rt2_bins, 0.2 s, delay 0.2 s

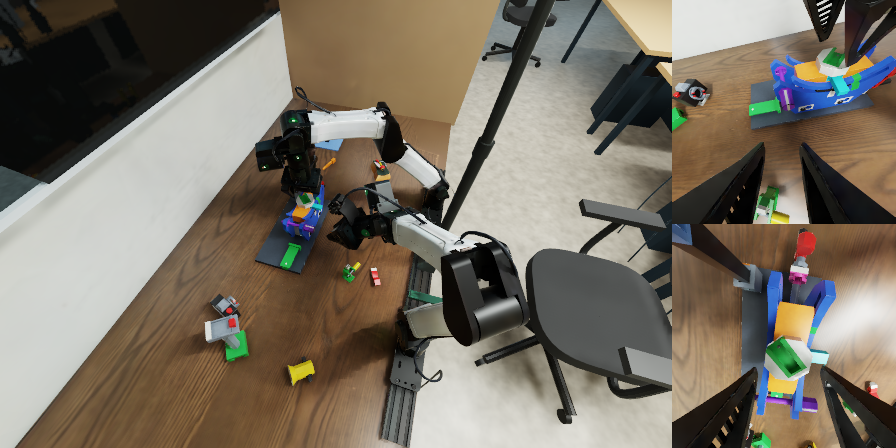R 393 -43 149, 2 -11 -99, -98 -18 0, 64. L 267 56 139, 78 -7 -63, -18 -98 -11, 36. Camera 117 508 782, 19 -59 -79, -95 -31 0

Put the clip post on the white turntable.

0 128 128 128 128 128 129 85 113 143 126 127 146 125 157
